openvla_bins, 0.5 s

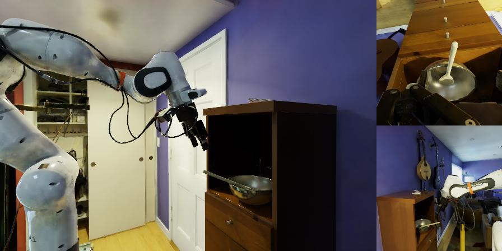R 46 81 657, 37 92 15, -34 -1 94, 87. Camera 533, 0 -100 -1

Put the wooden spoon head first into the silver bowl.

done
